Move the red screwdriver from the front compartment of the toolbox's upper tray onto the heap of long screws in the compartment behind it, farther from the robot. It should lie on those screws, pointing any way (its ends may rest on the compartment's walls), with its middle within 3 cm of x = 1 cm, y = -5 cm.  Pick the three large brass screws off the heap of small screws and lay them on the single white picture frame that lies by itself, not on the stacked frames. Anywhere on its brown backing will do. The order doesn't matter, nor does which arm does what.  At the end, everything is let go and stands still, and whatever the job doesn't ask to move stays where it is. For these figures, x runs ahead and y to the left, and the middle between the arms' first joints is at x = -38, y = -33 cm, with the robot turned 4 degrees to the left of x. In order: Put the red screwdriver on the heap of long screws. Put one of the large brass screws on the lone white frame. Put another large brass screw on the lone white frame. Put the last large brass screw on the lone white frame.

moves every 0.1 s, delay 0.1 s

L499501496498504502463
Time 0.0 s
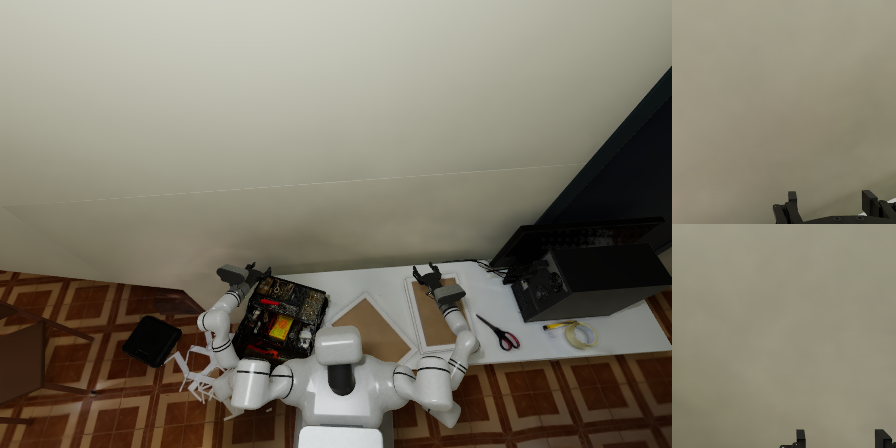C557 R571797394473525593596504527062e563788274 L416795396524557579595502469062e408782292

L498502493496508504463
L495502490493511506475
L494502487492514507493
L493501486492515508500
L492501486492514508500
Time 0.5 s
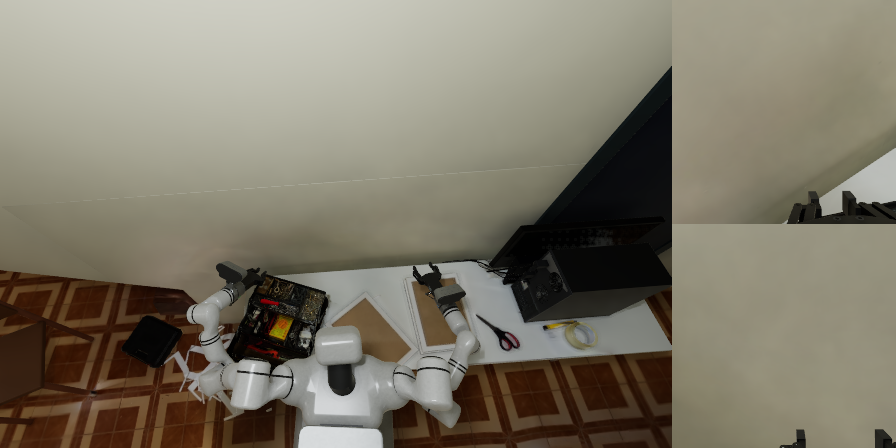C557 R571797394473525593596504527062e563788274 L415797390533566567587506452026e399776296

L493501486491515509500
L493502486491515509500
L493501487492515508500
L494501486491515508500
L494501486491515508500
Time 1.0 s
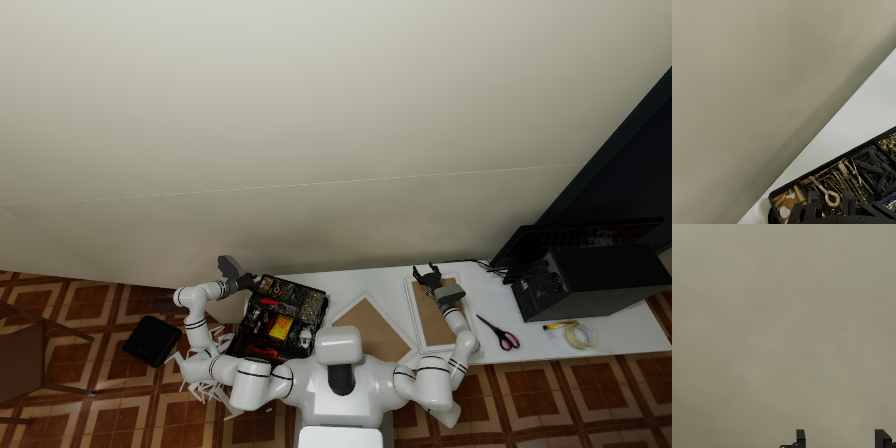C557 R571797394473525593596504527062e563788274 L413799383538580547570508429026e389764303

L494500487492515508500
L494501487492514507500
L495501488492513507500
L496500492495509505500
L497499494496507504500e494483505
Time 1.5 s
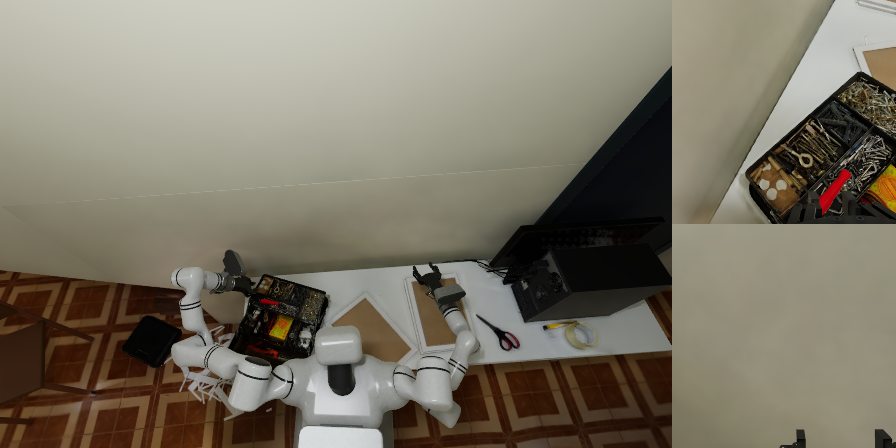C557 R571797394473525593596504527062e563788274 L410800376536590525549505413026e385754311

L497500493496507504500e494482505
L495498495496507504500
L496499496496506503500
L497500495496507503500
L497500494496507504500
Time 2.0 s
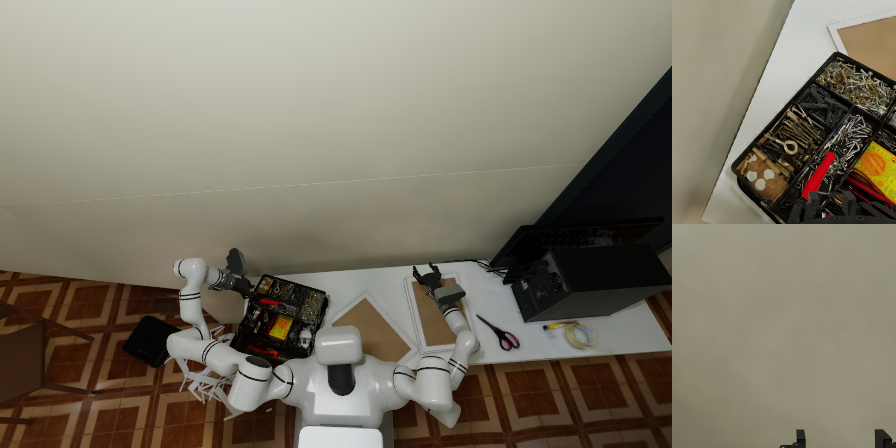C557 R571797394473525593596504527062e563788274 L409801372533594513536500407026e384747315

L498499496498504503500e497490502
Le496493498
L498499501
hold
hold
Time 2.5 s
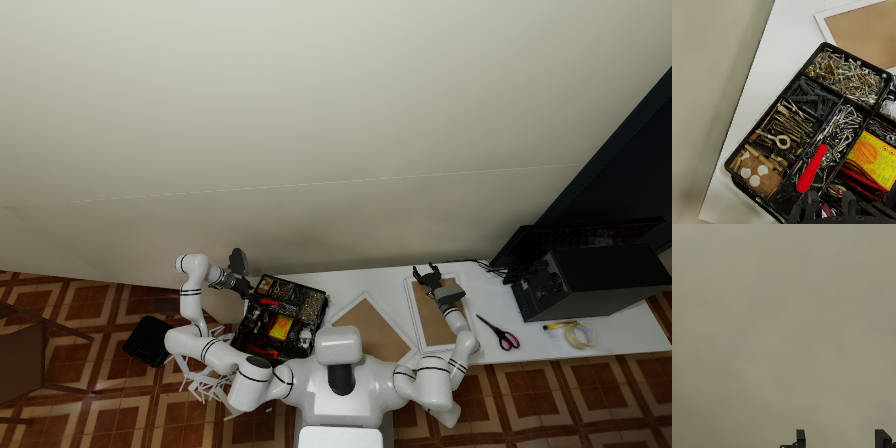C557 R571797394473525593596504527062e563788274 L409801371531595510533500406026e384744317

hold
L499503501500504502500
L498506502500507503500
L498509505500511505500
L499512506499514507500
L501513507499515507500
L501512507500515506500e507493513
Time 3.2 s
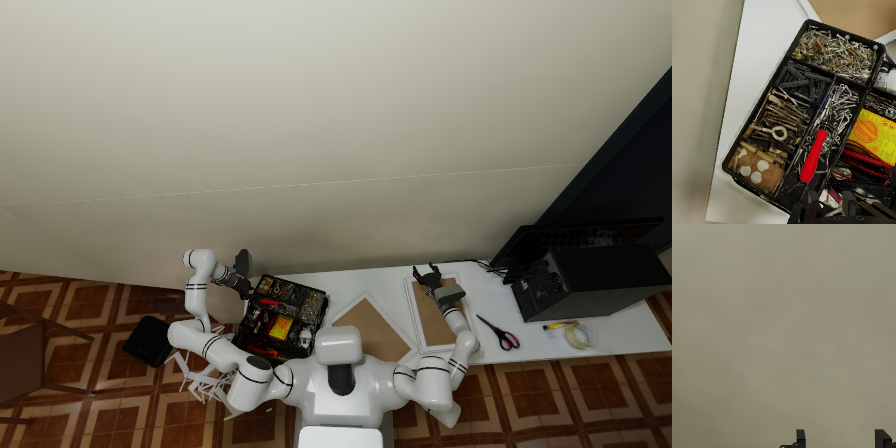C557 R571797394473525593596504527062e563788274 L407805372523597504515501401026e385743320

L501512507500515506500e506494511
L499509507500513506500
L500506506500509505500
L501506504500508503500
L501507503500508503500
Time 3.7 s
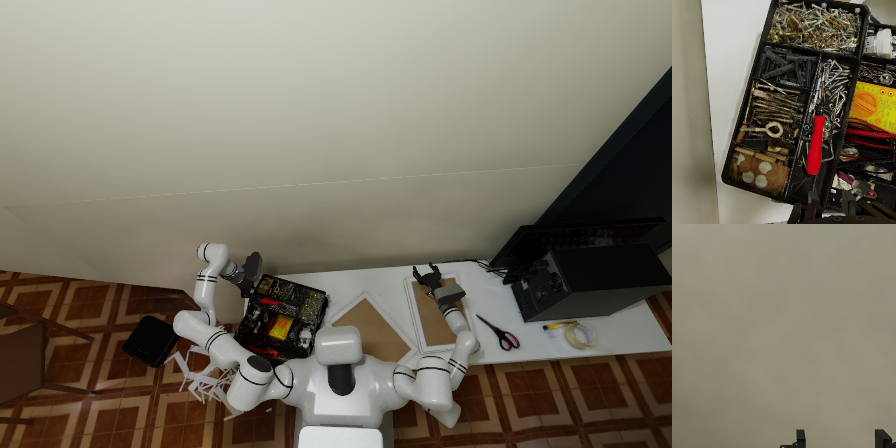C557 R571797394473525593596504527062e563788274 L406811375513599500491501400026e389741325

L501507503499508504500
L502506503500507503500
L502505504500506502500
L500506503500507503500
L501504502500504502500
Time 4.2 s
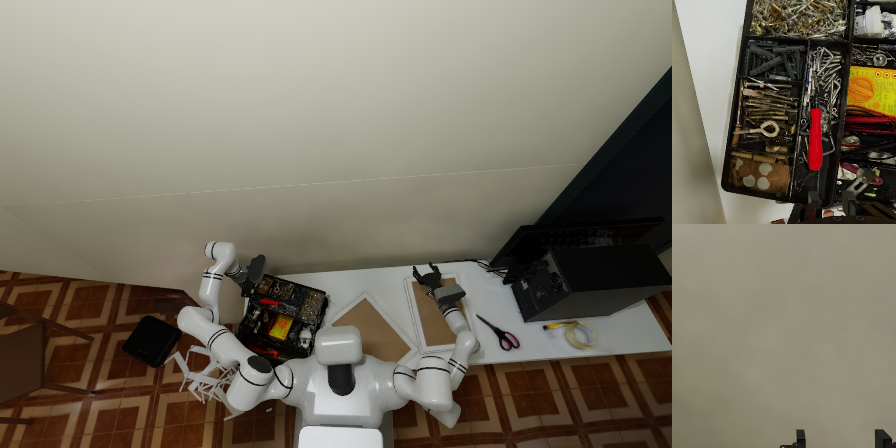C557 R571797394473525593596504527062e563788274 L406813376508600498481500402026e391742327

L503501501
L502500501
L502501501
hold
hold
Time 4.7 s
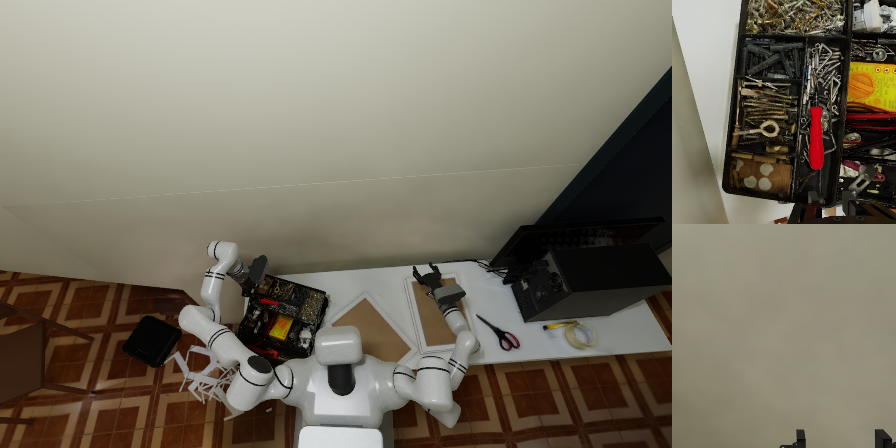C557 R571797394473525593596504527062e563788274 L406814376506600498479499402026e391742327

hold
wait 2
L507507498500501500500
L514515495
L522523492499503499500
L524526491499504500500
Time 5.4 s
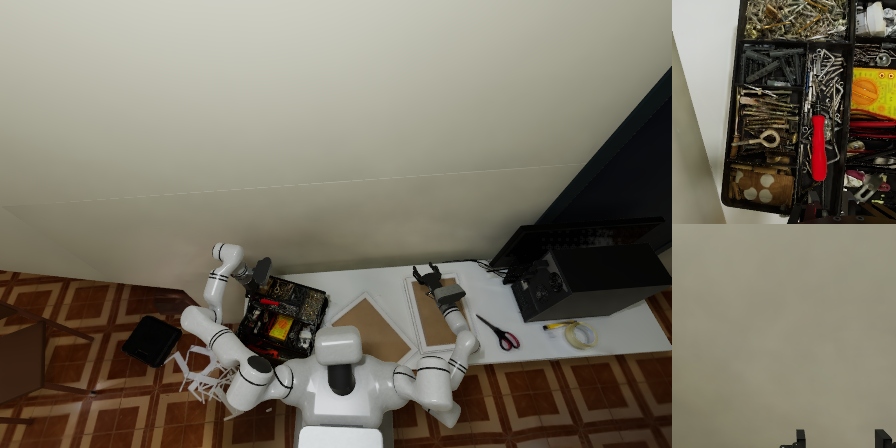C557 R571797394473525593596504527062e563788274 L410818375506600498477500403026e392745327

L520520493
L515520494
L512524496500501499500
L510525495
L506522497
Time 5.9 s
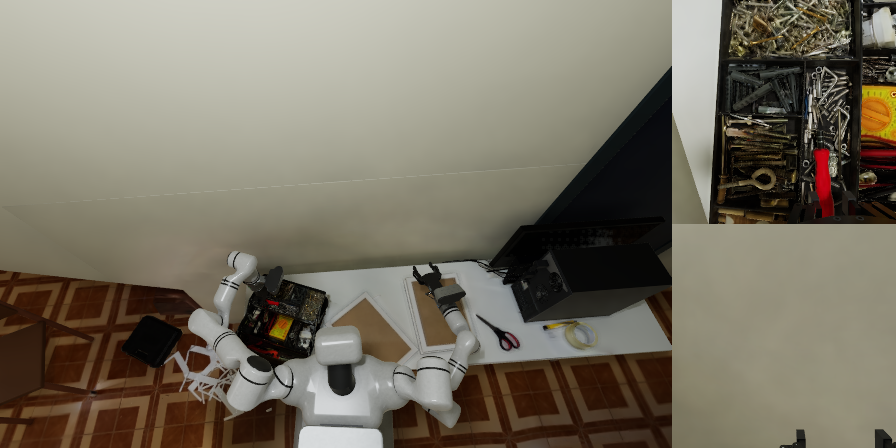C557 R571797394473525593596504527062e563788274 L418829373506600498474499404026e395752326

L502516498
L500511498
L500507499
L499504499
L500502499500500500474
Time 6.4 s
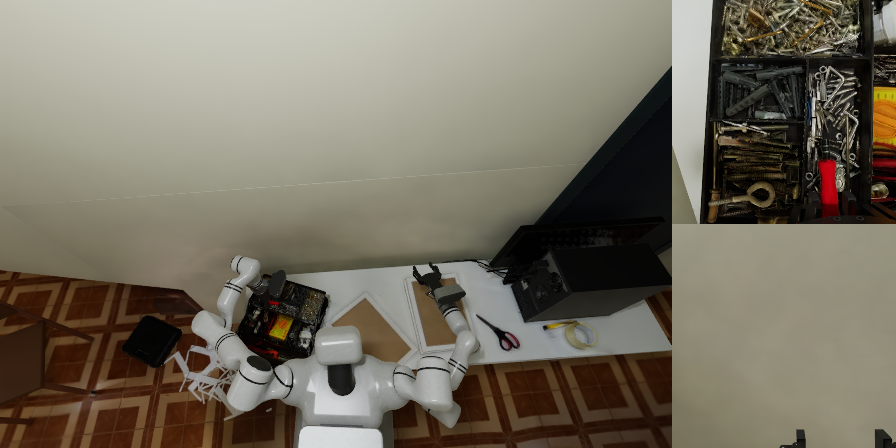C557 R571797394473525593596504527062e563788274 L419835373507600498473499404026e396755325

L499502498500500500474
L500501499500500500483
L500501499500500500483
L500501498500500500483
hold
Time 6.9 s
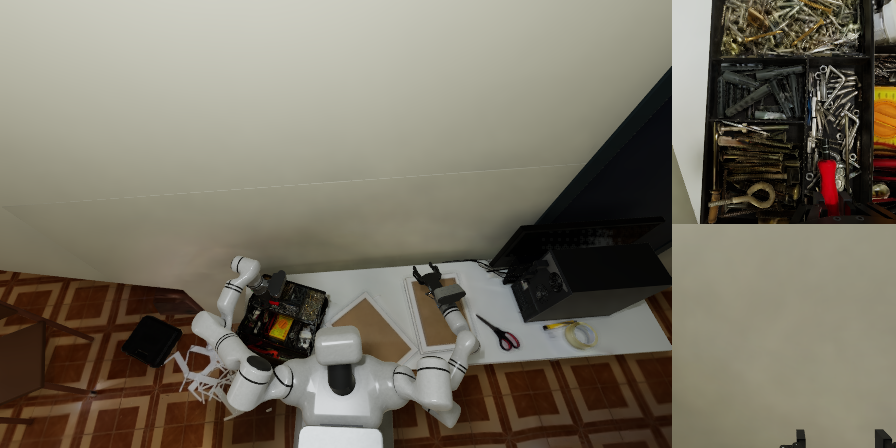C557 R571797394473525593596504527062e563788274 L419835373507600498473500404017e396755325

L500497499
L500493499
L499486499
L499480502
L499480503
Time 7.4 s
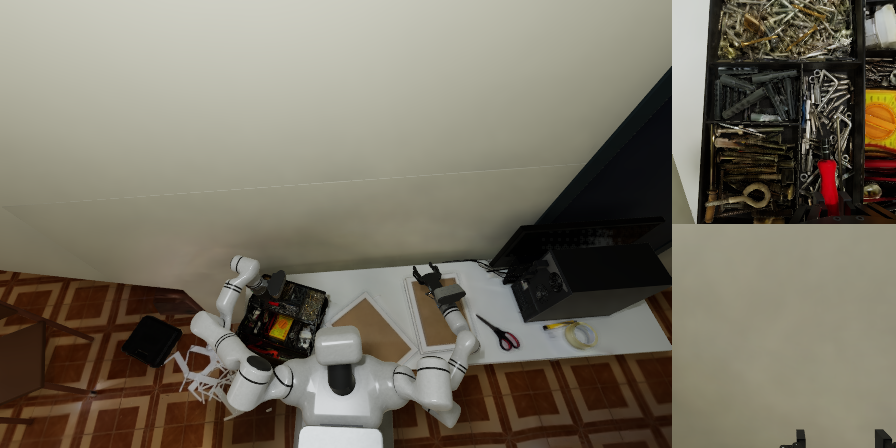C557 R571797394473525593596504527062e563788274 L419832371507600497473499404017e395754325

L499483503
L499490502
L499495503
L499497502
L499497502
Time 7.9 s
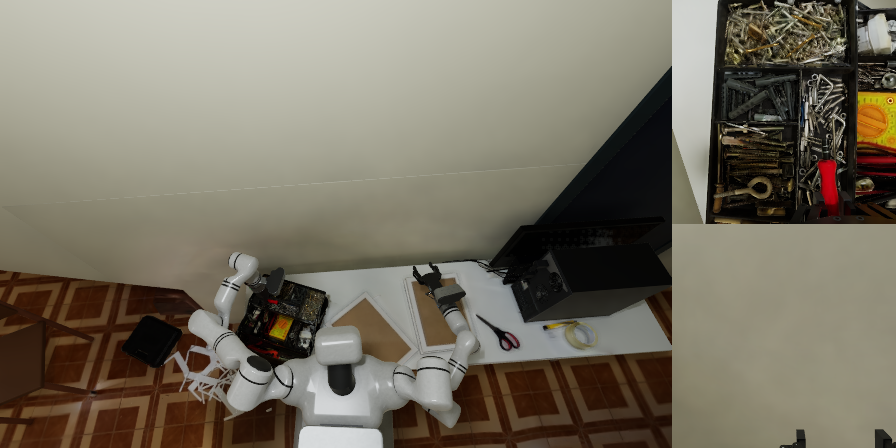C557 R571797394473525593596504527062e563788274 L419828372507600497473499404017e394752326

L499497502
L500497502
L500498502
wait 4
L502500503499495501490
L504500506499490502490
L507501509499486503490
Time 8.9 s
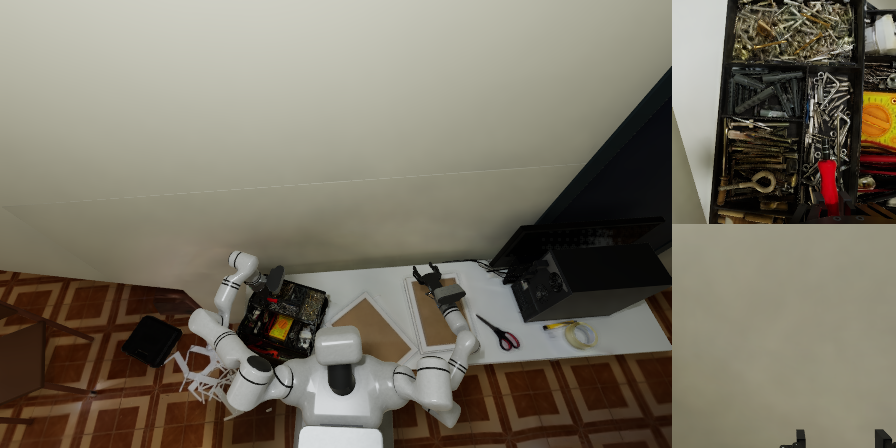C557 R571797394473525593596504527062e563788274 L419827374506600498481499402017e396751327

L508502510499484504490
L510501511499483505490
L511501511499483504490
L511502511499483504490
L509502510499482504490
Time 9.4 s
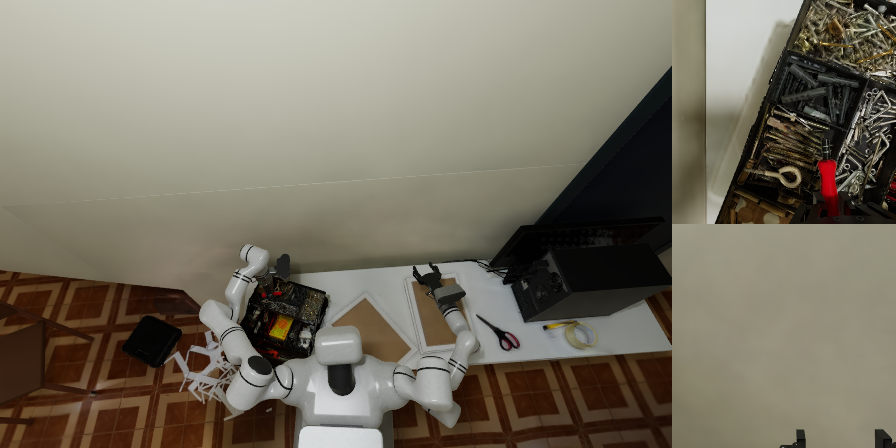C557 R571797394473525593596504527062e563788274 L422827380499600498514498401017e403751334

L510502510499483504490
L509503510499483505490
L508506509499486504490
L508507508499490503490
L505506504499494501490
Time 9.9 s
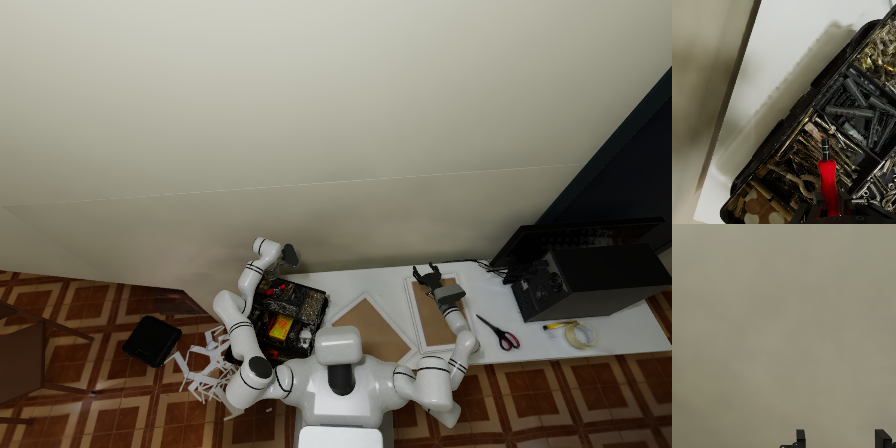C557 R571797394473525593596504527062e563788274 L425828384493600496540499408017e411750339

L505506502500497501490
L503507501
L504508502500498501490
L503508503499497501490
L503508503499497501490
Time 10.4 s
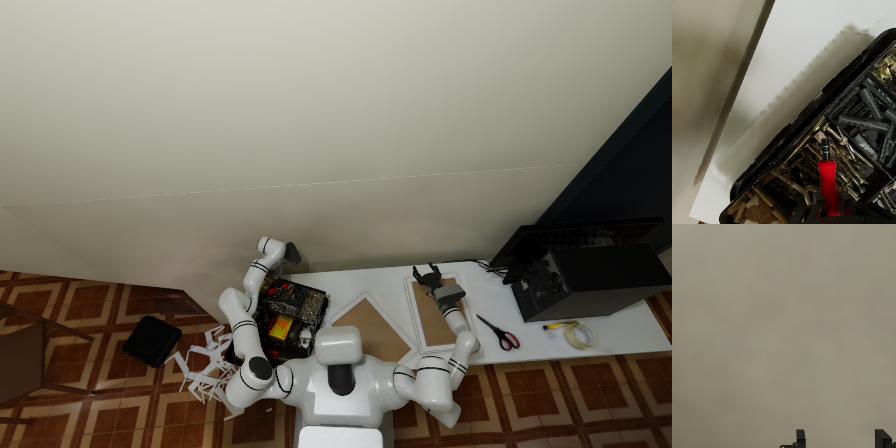C557 R571797394473525593596504527062e563788274 L427831386492600495546499411017e415750340

L503507502
L502505500500499500514
L501503499500500500510
L500502499500500500508
L500502499
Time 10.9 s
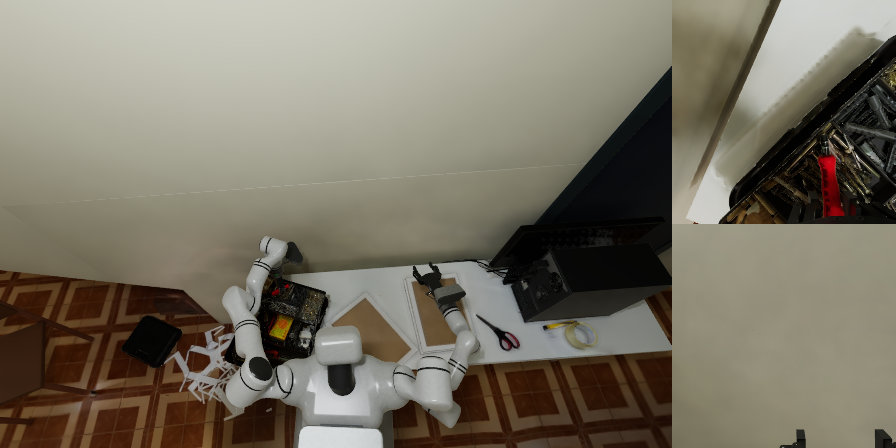C557 R571797394473525593596504527062e563788274 L428832387492600495548499412026e418749341

hold
hold
hold
hold
hold
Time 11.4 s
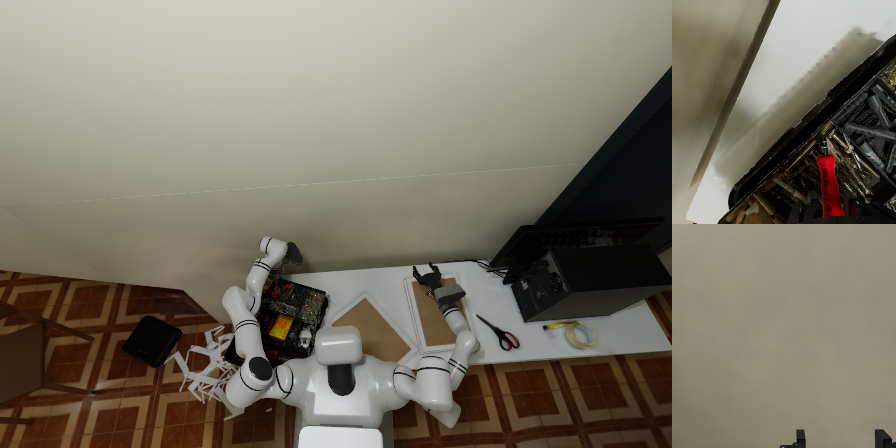C557 R571797394473525593596504527062e563788274 L428833387492600494548499412026e417749341

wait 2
L503488499500500500486
L505476499500499500486
L508477499500491501490
L510485497501484501500
L513492493500483501500
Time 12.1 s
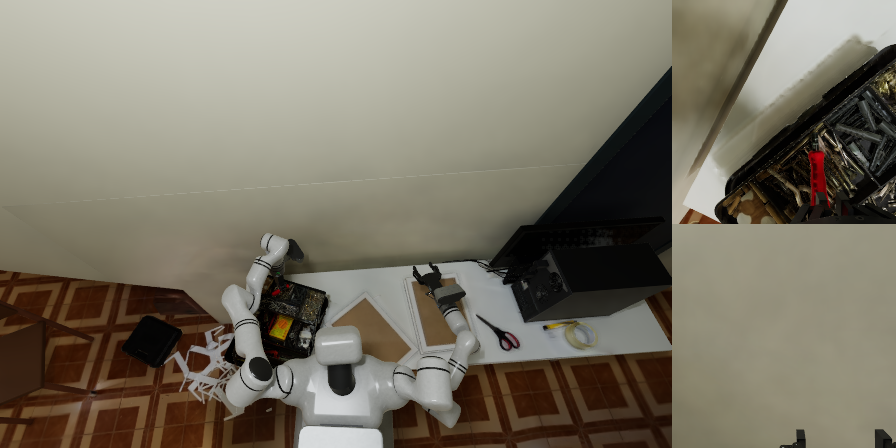C557 R571797394473525593596504527062e563788274 L430827385491599493556500417013e418748342

L515495491500484500500
L516495491500483501500
L516495490500483501500
L516495490500483501500
L516495491500483500500
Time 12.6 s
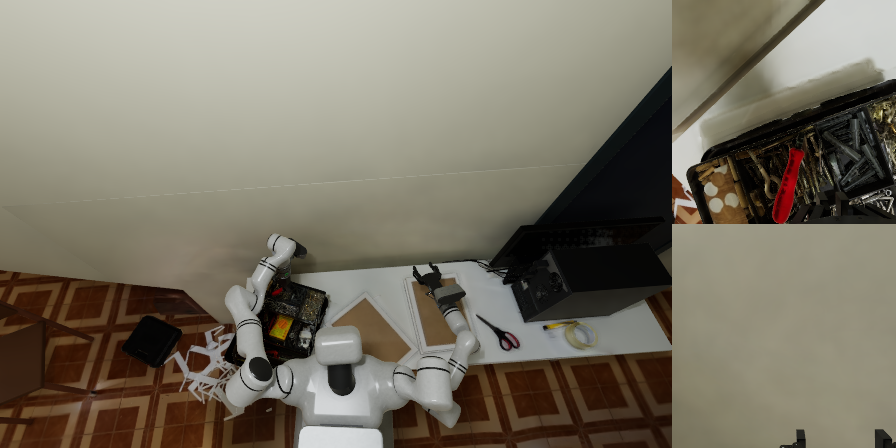C557 R571797394473525593596504527062e563788274 L437824380492599491583502444012e420750342

L516495491500483500500
L516494491500483501500
L516495490500483501500
L516495490500484500500
L516495490499484500500
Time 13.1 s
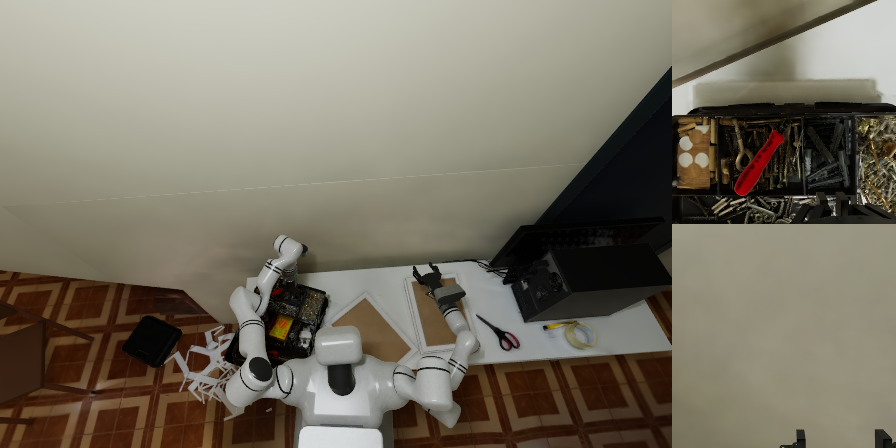C557 R571797394473525593596504527062e563788274 L444822376493599489596503471012e423752342

L515495490499483501500e503498502
L516495491500482501500e501497502
L515494493501483501500
L513493493500483501500
L514494492500485500500
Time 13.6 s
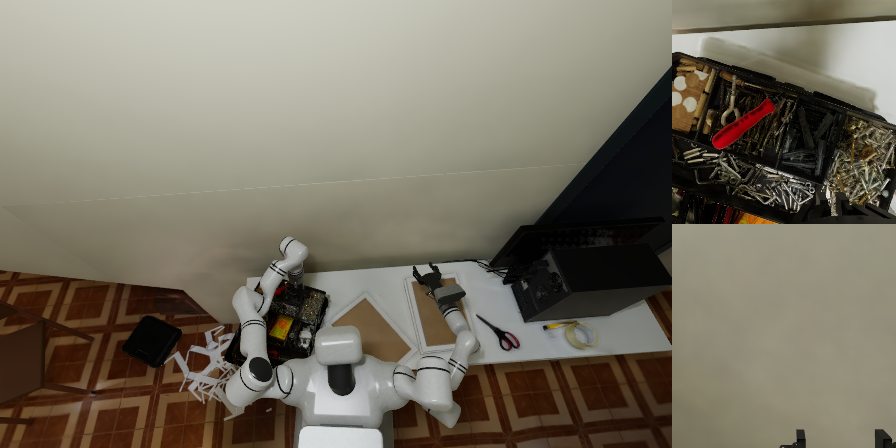C557 R571797394473525593596504527062e563788274 L451820371496599487600505504012e425752342

L510496494500491500500
L508498495500493500500e497495502
L507498495500492501500e495493502
L505495498501492501500
L505495499501493500500
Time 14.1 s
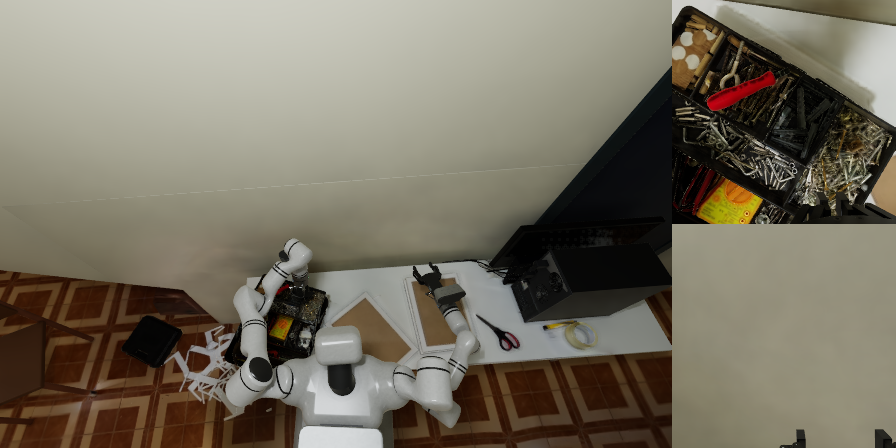C557 R571797394473525593596504527062e563788274 L455818367497599486597506523012e425752342

L504497499500496500500
L505498497500496500500
L506498496500494500500e495493502
L505498497500495500500e493490503
L500497502
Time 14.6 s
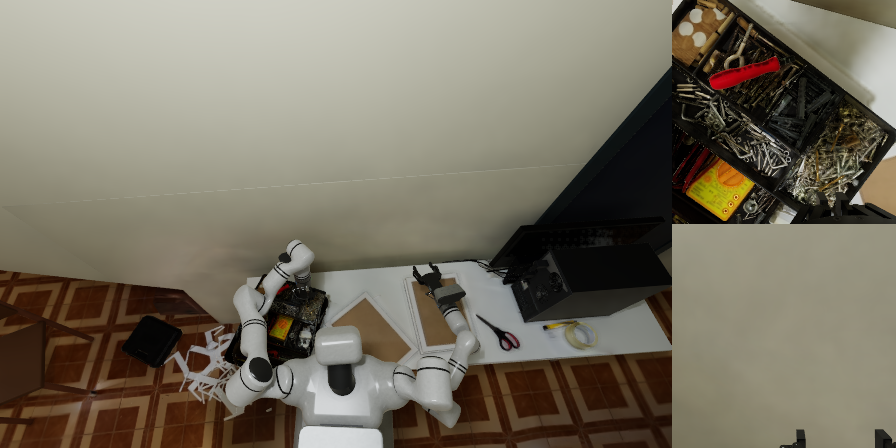C557 R571797394473525593596504527062e563788274 L458818365498599485594507533012e425751342

L499497503
L500498502
L500499501
hold
hold
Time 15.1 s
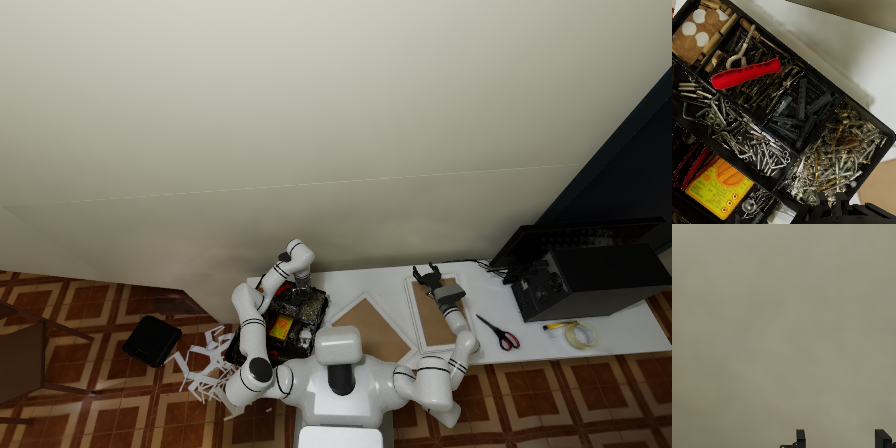C557 R571797394473525593596504527062e563788274 L458817366498599486594506534012e424750343

hold
L499510501
L498520502
L497531500
L498535499
L499531497
L501524496
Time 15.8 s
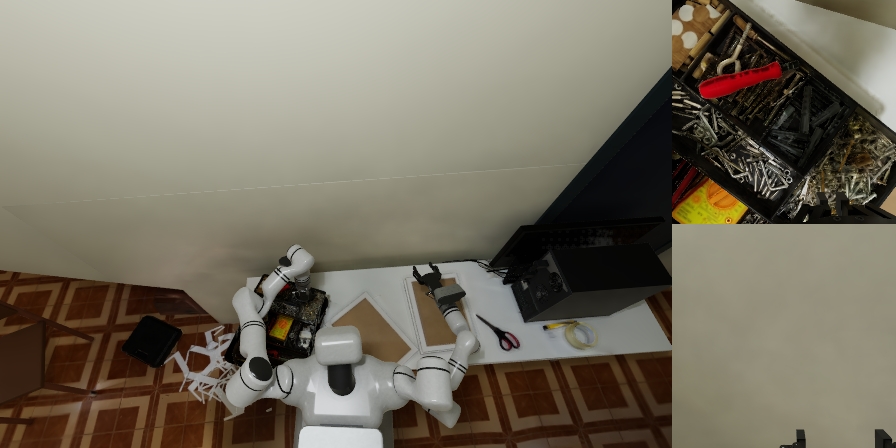C557 R571797394473525593596504527062e563788274 L457829367498599487594506534012e424754341

L501518496
L501514496
L501510497
L501508498
L501506498499501499495
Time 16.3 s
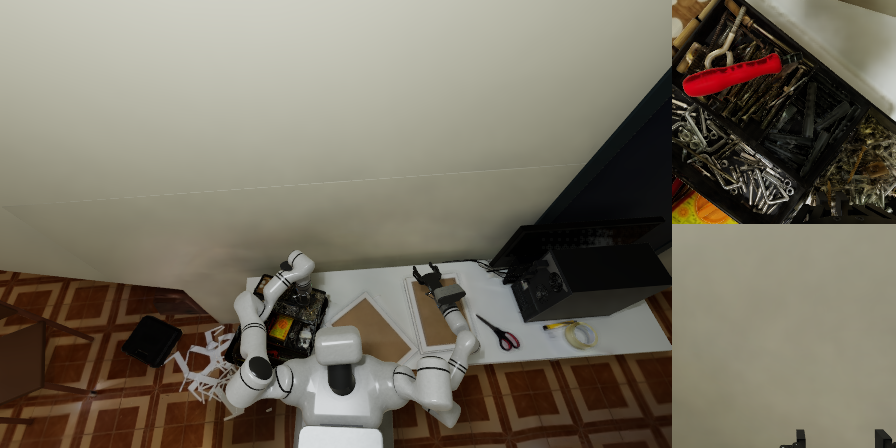C557 R571797394473525593596504527062e563788274 L457836367498599487594506535012e424758339

L500504498499501499495
L501503498
L501502498
L501502498500500500495
L501502498500500500495
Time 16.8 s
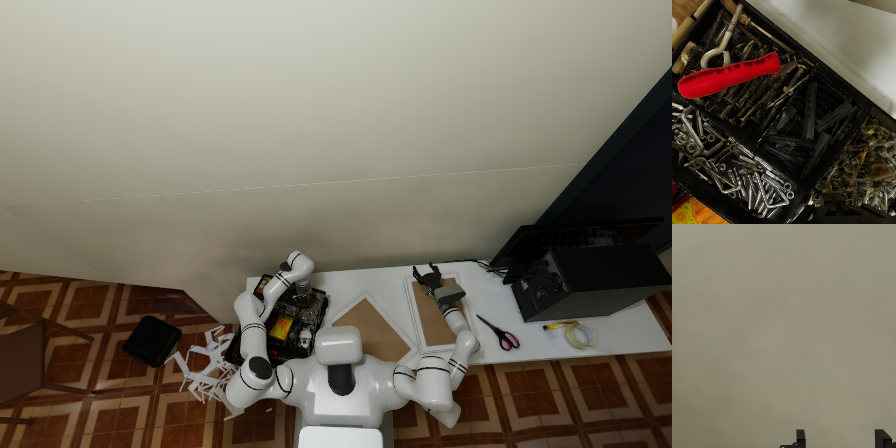C557 R571797394473525593596504527062e563788274 L456837366499599486594506534004e424758339

L501501498
L501501498
L501498499
L501494500
L501487501
L500481504
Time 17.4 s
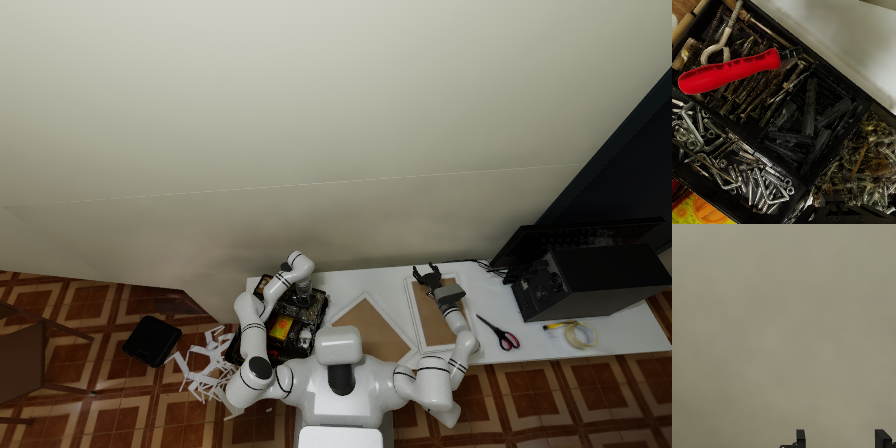C557 R571797394473525593596504527062e563788274 L457836366499599485594506534004e424758339

L499479505
L499481505
L499488505
L499495503
L500498502
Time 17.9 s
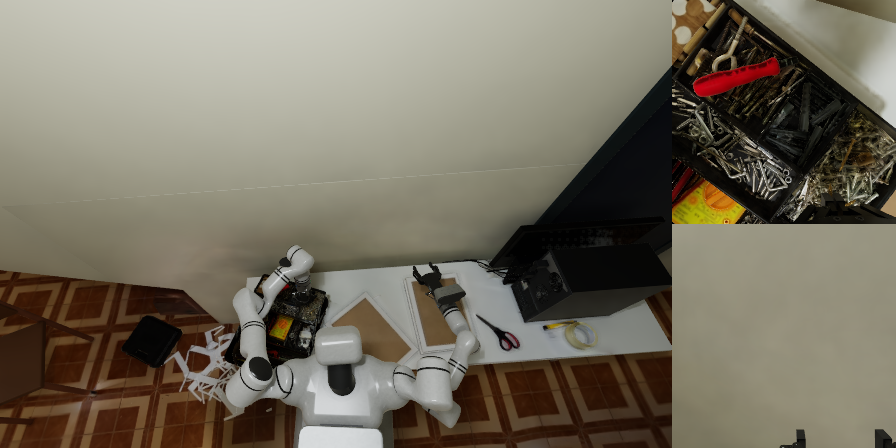C557 R571797394473525593596504527062e563788274 L457829367499599486594506534004e424755341

L500498502
L499498501
L499498501
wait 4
L513500497501502500497
L525500494501505499497
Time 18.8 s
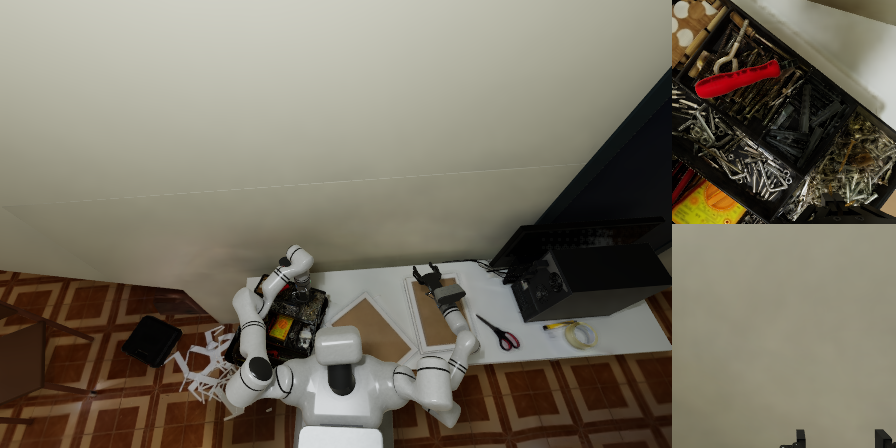C557 R571797394473525593596504527062e563788274 L457828367499599486594506534004e424754341

L536500491501508499497
L538500490502508499497
L537500491502508499497
L536504491502508499497
L536509491502508499497
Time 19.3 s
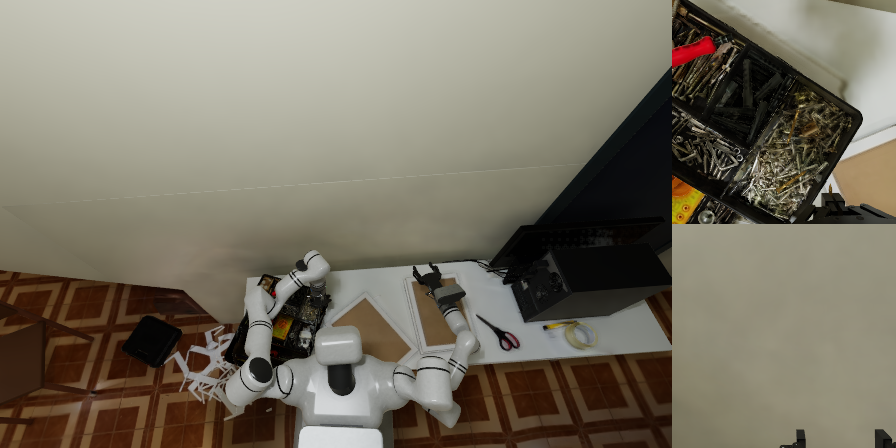C557 R571797394473525593596504527062e563788274 L474828363499599490597504523004e434756341

L535510490502508498497
L530518491502510498497
L527525493503513498497
L523524493503511499497e510504497
L518527493502510499497e507504497
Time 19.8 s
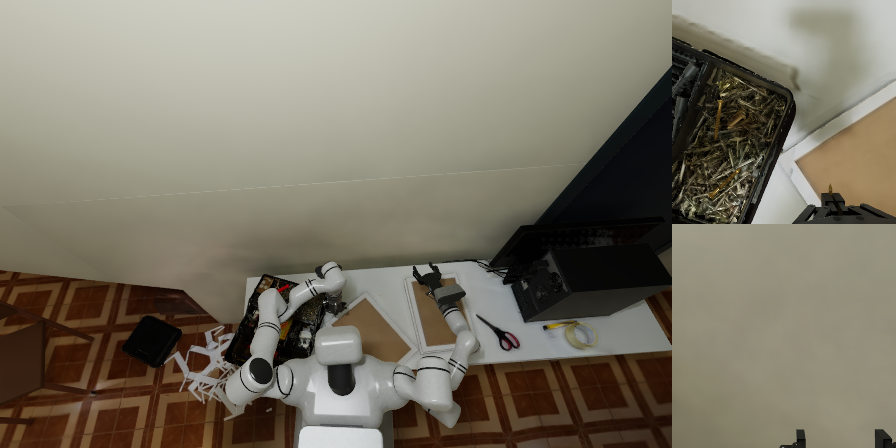C557 R571797394473525593596504527062e563788274 L488838359500600494600500506004e442759339

L515531496503511498497
L513533496503510498497
L513535493502510498497
L514536494502511498497
L512532494502509498497e508505496
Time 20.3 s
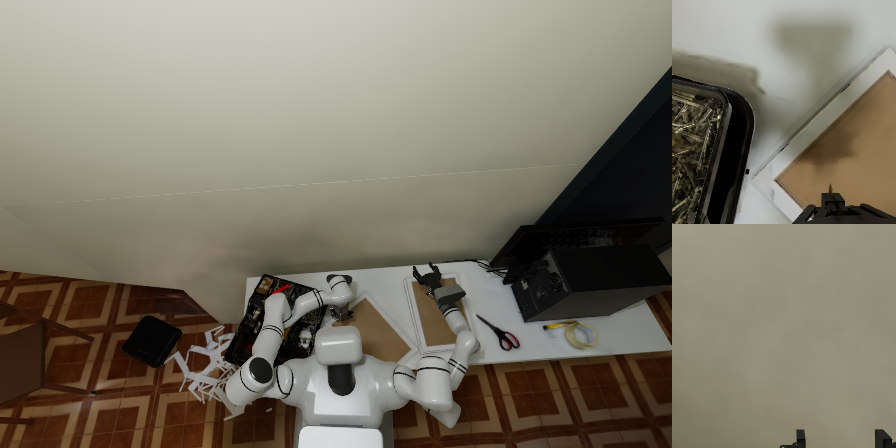C557 R571797394473525593596504527062e563788274 L494852358502600499599497489004e445763336

L511528494501506499497e509501497
L509523498501503500497
L508518498501502500497
L508516496
L506514497
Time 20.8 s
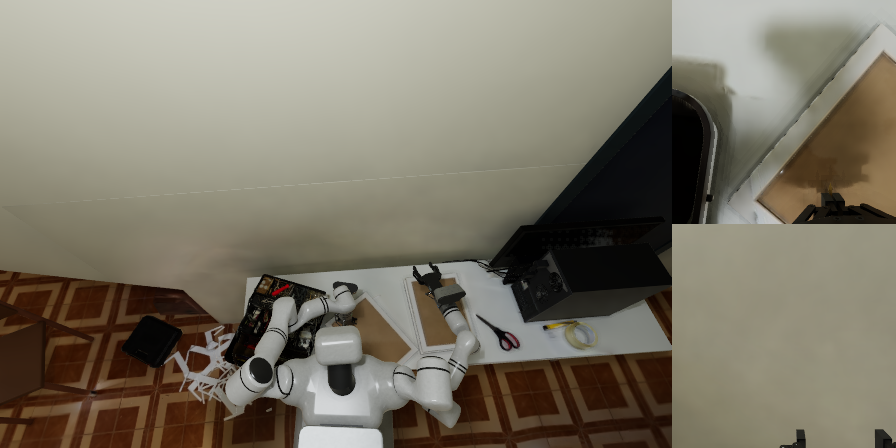C557 R571797394473525593596504527062e563788274 L498864357504600501598496481004e449765334

L505512497e510496500
L505510498e508494502
L504505501
L501502501500501500514
L502500498500501500509
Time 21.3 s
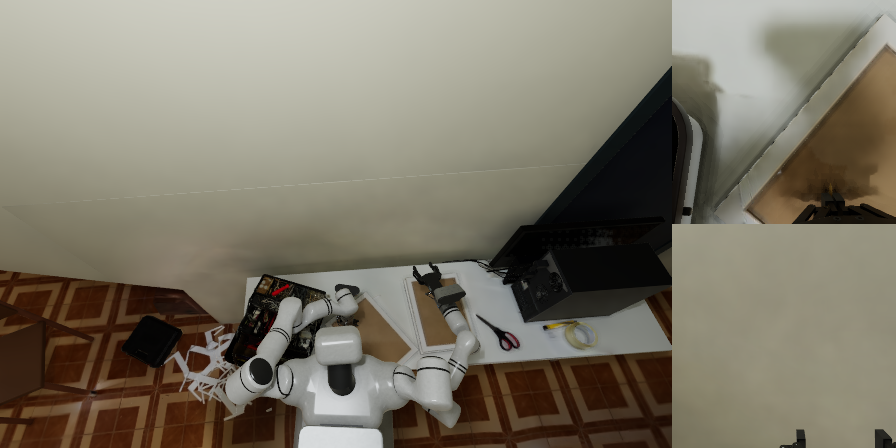C557 R571797394473525593596504527062e563788274 L499868356504600501598497481005e452764334

L501494499500500500506
L501488499
L499492501e496490508
L500497502e499492506
L500499503
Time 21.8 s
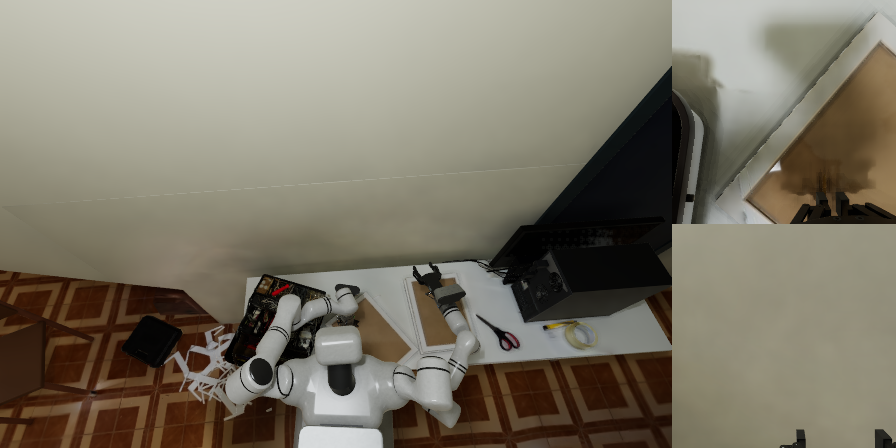C557 R571797394473525593596504527062e563788274 L500866355504600500598496481013e451762335

L500499502
hold
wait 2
L497488501500502500500
L495476501500503500500
L484465503499507500500
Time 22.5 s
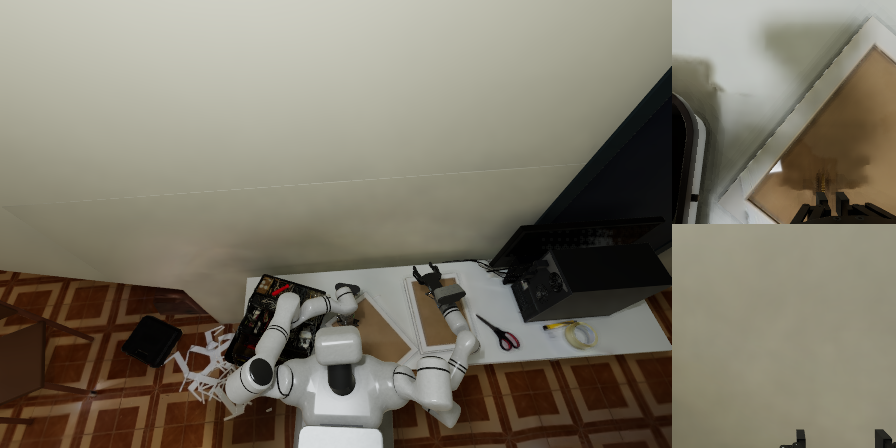C557 R571797394473525593596504527062e563788274 L499863356504600500598496479013e449760337

L477458504498511500500
L470455506497511501500
L470455507497511501500
L470455507497512500500
L471455507498512500500
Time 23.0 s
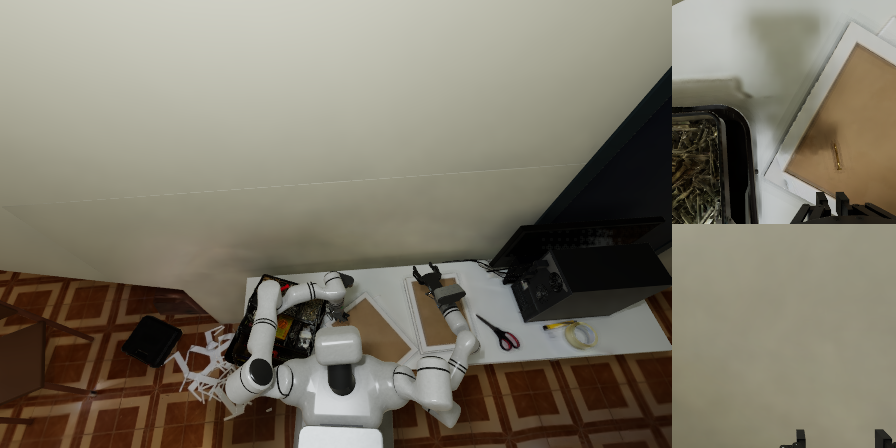C557 R571797394473525593596504527062e563788274 L488842356503600494592495460013e436750344

L467457507498512501500
L465459507497512501500
L462464509497512501500
L461468509497513501500
L468476507498510500500
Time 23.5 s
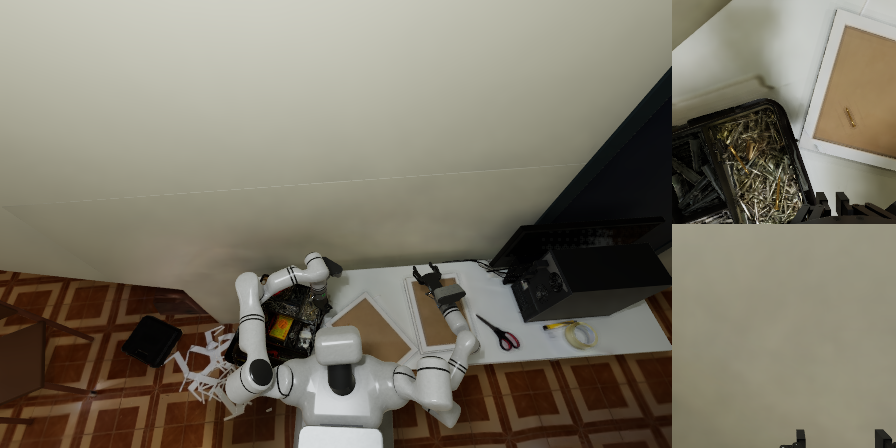C557 R571797394473525593596504527062e563788274 L472822359500599488579493439013e425738346

L475483506498506500500
L487491503
L496497501
hold
hold
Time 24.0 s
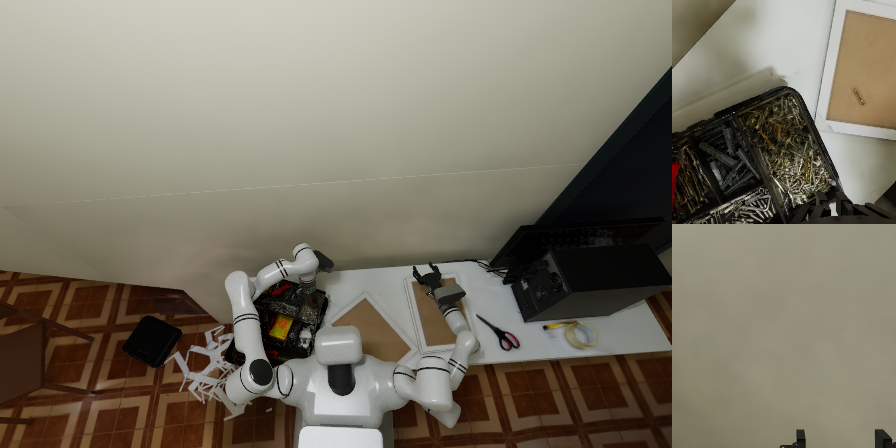C557 R571797394473525593596504527062e563788274 L463816361498599486574492433013e420735346

L500510501
L499520502
L497532502
L498536502
L499532499
L500525496
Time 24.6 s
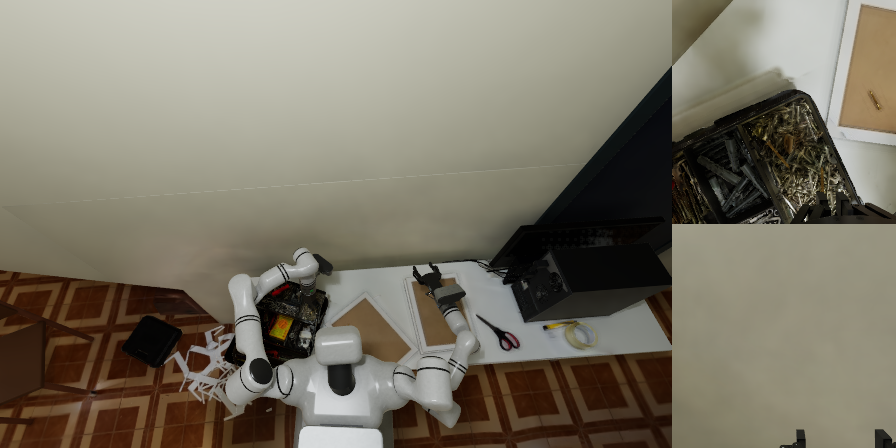C557 R571797394473525593596504527062e563788274 L462829363498599486574492433013e420740345

L500518496
L500514496
L501510497
L501508497
L500506498500500500495
